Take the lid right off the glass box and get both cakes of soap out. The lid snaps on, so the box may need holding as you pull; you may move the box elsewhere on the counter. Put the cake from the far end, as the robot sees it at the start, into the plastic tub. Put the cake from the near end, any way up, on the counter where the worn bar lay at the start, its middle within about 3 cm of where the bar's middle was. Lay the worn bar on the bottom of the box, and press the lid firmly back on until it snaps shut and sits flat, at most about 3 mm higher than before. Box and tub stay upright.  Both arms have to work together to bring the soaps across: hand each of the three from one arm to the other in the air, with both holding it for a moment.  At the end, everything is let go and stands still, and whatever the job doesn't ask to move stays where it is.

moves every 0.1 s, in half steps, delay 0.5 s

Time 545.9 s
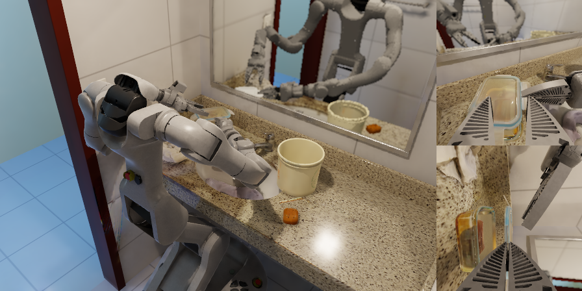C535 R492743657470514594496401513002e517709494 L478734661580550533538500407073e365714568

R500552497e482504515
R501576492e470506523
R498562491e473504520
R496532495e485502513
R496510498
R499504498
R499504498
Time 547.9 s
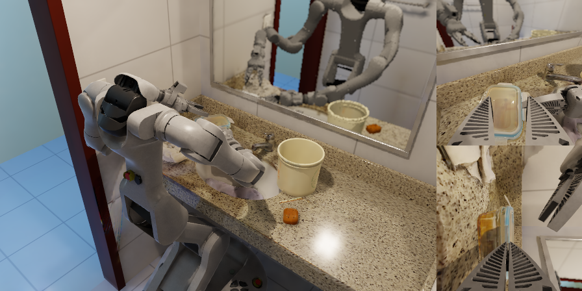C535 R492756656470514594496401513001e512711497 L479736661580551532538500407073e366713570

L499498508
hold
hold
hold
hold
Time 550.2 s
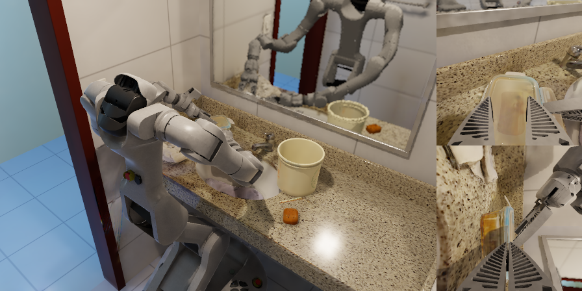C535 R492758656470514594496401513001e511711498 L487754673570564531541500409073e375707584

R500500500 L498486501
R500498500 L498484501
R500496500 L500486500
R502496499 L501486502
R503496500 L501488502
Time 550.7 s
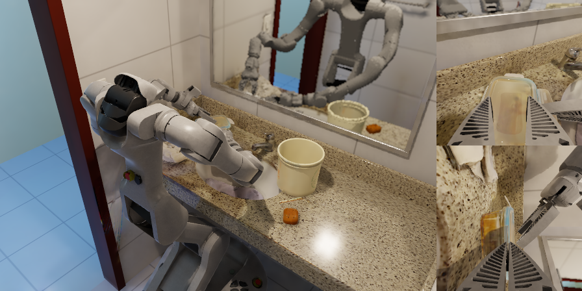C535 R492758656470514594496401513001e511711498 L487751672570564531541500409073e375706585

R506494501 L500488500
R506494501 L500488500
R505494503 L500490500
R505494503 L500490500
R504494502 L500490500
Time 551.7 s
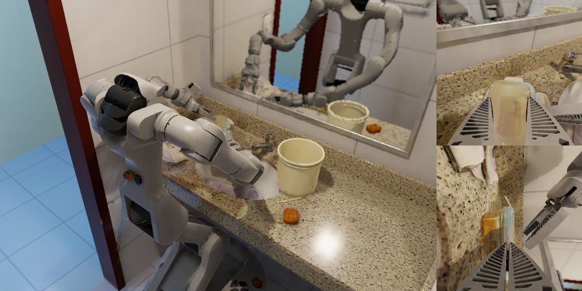C535 R491757655469514594496401514001e512711498 L487747672570565531541500409073e375705586

R500492500
R500492500
R500492500
R500494500
hold
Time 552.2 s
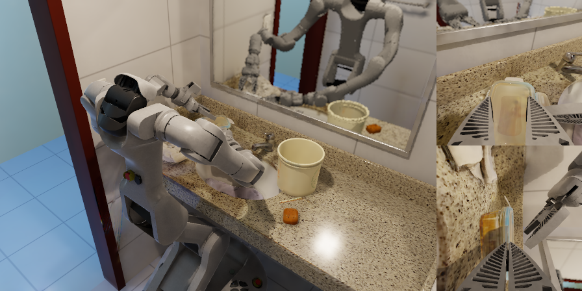C535 R491757655470514594496401513001e512711497 L487746672570565531541500409073e375705586

hold
hold
hold
hold
hold
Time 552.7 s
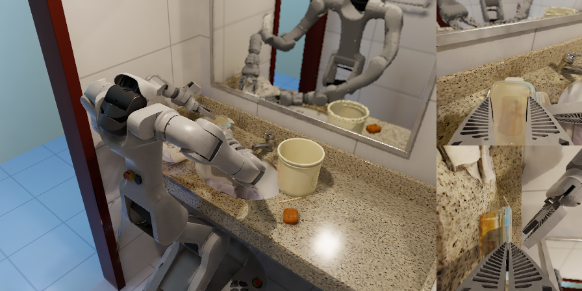C535 R491756655470514594496401513001e513711497 L487746672570564531541500409073e375705586

R500510500
R500520500
R494518499500498500514
R487508497500496500511
R490502498499496498508
R493506498
R493506498
R493506498
R498502486
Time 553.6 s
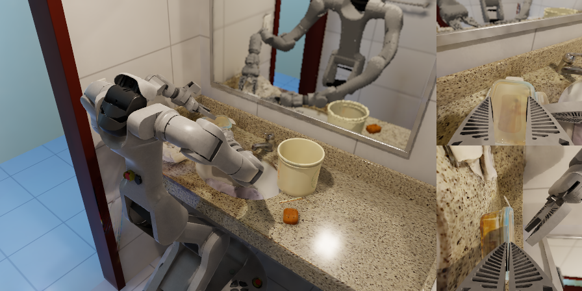C535 R493757656470513595497401513007e511711498 L487746672570564531541500409073e375705586

R504500476
R511502470
R515504477
R516498479500502500525
R515490477500502500525
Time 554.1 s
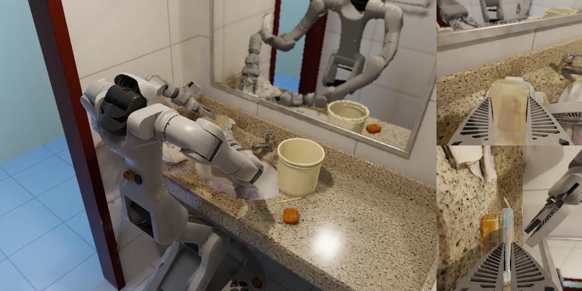C535 R492757656469514594496401513011e512710498 L487746672570564531541500409073e375705586

R515486474500502500514
R516486476
R516488479
R516486479
R515484477
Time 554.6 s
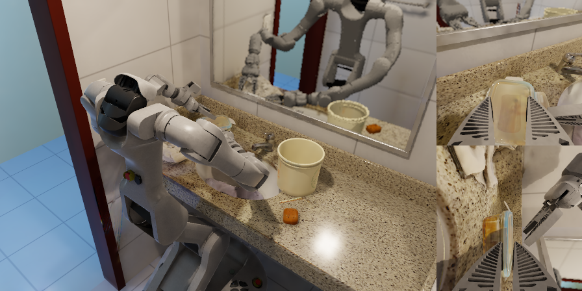C535 R492756650468514594496401513027e516711491 L487746672570564531541500409073e375705586

R515484477
R514488483
R512496493
R509500498
R507502499
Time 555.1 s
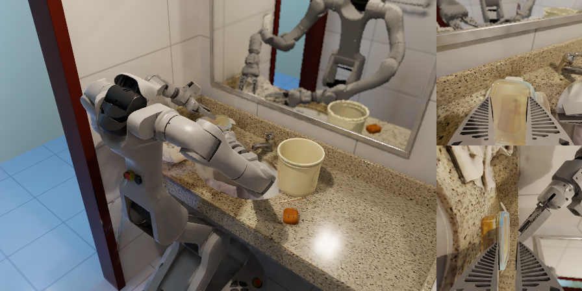C535 R494751644468514594496401513034e520711484 L487746672570564531541500409073e375705586

R507500499
R507500502
R507500502
R506502501
hold
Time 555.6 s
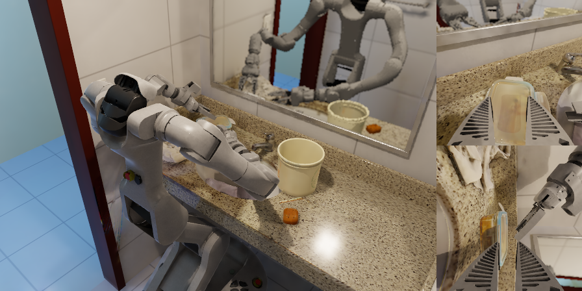C535 R495749641468514594496401513034e523711480 L487746672570564531541500409073e375705586

hold
hold
hold
hold
hold
hold
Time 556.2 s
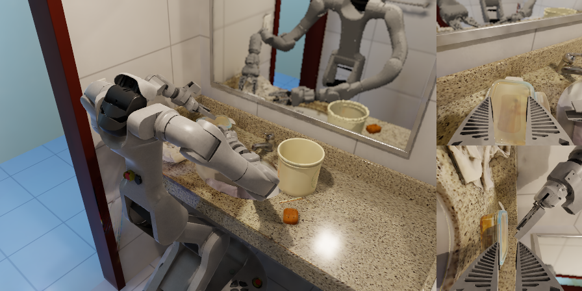C535 R496749641469514594496401513034e523711480 L487746672570564531541500409073e375705586

hold
hold
hold
hold
hold
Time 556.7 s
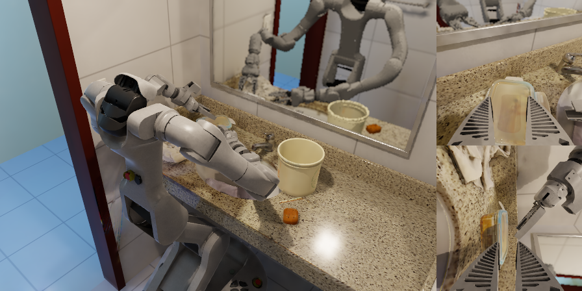C535 R496750641469514594496401513034e523711480 L487746672570564531541500409073e375705586

hold
hold
hold
hold
hold
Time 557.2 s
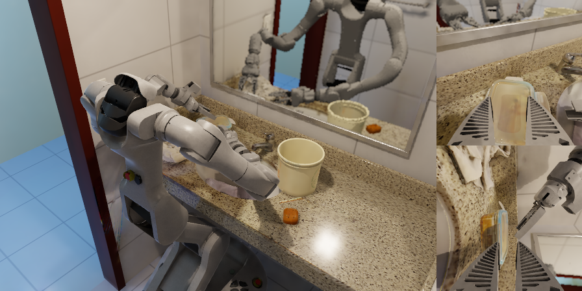C535 R496750641469514594496401513034e523711480 L487746672570564531541500409073e375705586

done
